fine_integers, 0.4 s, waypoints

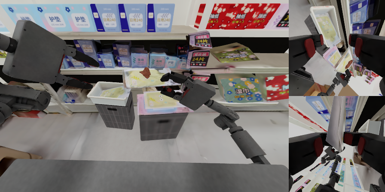R 645 -84 718, 40 88 26, 10 24 -96, 3. L 616 313 752, 64 -27 -72, 64 -32 70, 106. Base. Camera 133 3 1046, 73 2 -68, 2 -100 0
64542,-8424,71799,-12833,2789,-3581,250,61584,31315,75194,20671,13091,5672,10600,0,0,0

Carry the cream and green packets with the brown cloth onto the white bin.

64535,-8415,71787,-12835,2781,-3588,0,61594,31310,75218,20659,13113,5667,10600,-150,712,385
